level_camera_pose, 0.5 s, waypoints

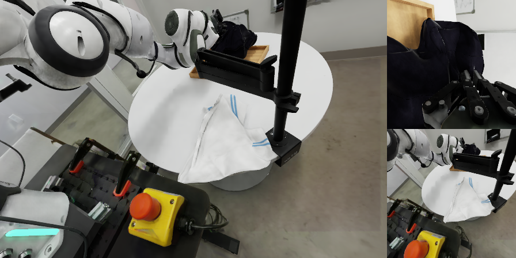R 42 319 817, 51 49 71, 28 -87 40, 9. Camera 451, -25 74 62, 95 32 0
R510580454551549571528413540009

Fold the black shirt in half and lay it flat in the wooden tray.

R510580454550548571528413540000
